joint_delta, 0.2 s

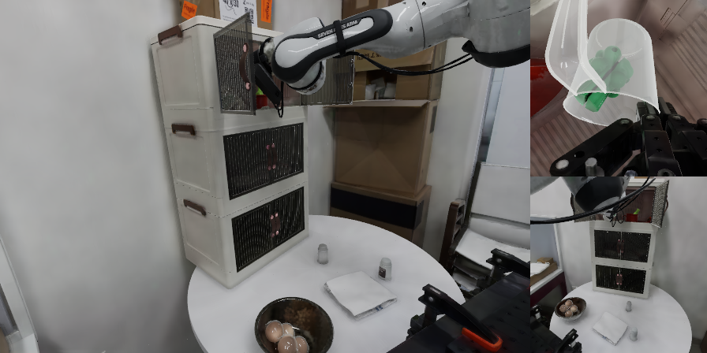R joints -42 63 70 -89 -44 179 21, 847 192 664, 74 58 -33, -33 75 58, 6. Camera 22 472 612, 86 -43 -29, -46 -88 -5

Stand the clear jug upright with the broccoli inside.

R478528542499457451389494
